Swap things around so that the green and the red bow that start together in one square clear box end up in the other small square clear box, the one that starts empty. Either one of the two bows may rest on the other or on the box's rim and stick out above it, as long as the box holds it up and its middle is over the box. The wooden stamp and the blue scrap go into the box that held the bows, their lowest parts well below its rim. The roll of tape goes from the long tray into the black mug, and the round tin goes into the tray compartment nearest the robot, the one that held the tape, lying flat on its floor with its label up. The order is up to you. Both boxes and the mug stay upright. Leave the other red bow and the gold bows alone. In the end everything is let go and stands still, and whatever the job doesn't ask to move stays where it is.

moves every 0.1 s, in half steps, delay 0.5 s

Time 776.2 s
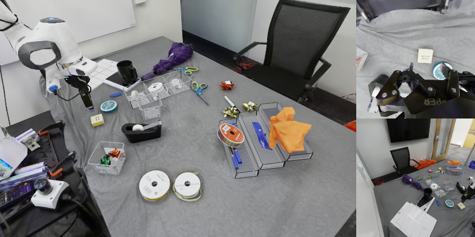C543 R401637421499600501457499590071e350481375

R498498496
R500498494
R500498494
R498498496
R498498496
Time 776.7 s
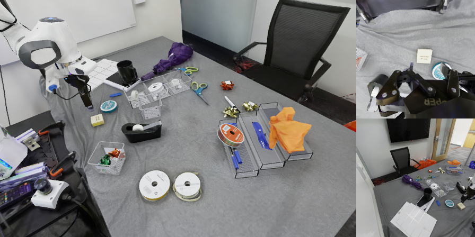C543 R400637422500600500457500590071e350481375

R496498496
R496498496
R498498496
R498496498
R500496500
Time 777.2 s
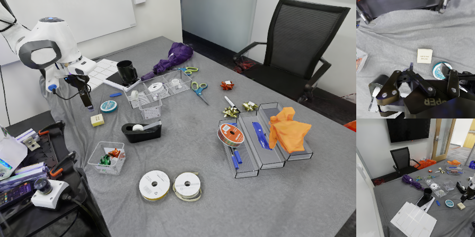C543 R401637422500600500459500591071e350481375

hold
hold
hold
hold
hold
R500508500
